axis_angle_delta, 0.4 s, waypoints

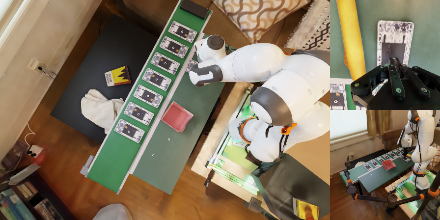R 379 -185 321, -2 0 -100, -12 99 0, 9. Camera 374 217 1407, 5 -8 -100, -85 -52 0

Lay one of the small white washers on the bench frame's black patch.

position: 0.1 0.0 -0.9; rotation: 0.36 -0.82 0.45 1.2; gripper: 0.0
